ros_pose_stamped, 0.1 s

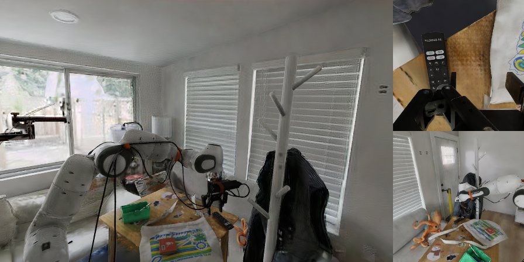R 662 -166 86, -1 -9 -100, -93 36 -2, 65. Camera -71 -740 629, 70 70 -14, 71 -71 4
pose: {position: {x: 0.6615, y: -0.1659, z: 0.0862}, orientation: {x: 0.563, y: -0.825, z: 0.035, w: 0.029}}
gripper: {position: 0.0652}

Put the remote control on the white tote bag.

pose: {position: {x: 0.7180, y: -0.1637, z: 0.0591}, orientation: {x: 0.593, y: -0.806, z: 0.006, w: 0.005}}
gripper: {position: 0.0661}
